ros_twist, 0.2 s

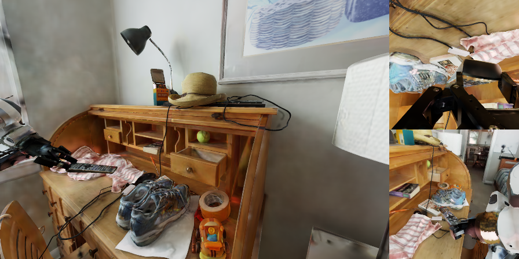R 418 179 168, 61 -44 -66, 59 81 0, 50. Camera 316 -596 438, 77 60 -19, 62 -79 1

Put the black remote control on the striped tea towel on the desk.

twist: {linear: {x: -0.019, y: 0.109, z: -0.073}, angular: {x: -0.11, y: -0.03, z: 0.07}}
gripper: {position: 0.011}
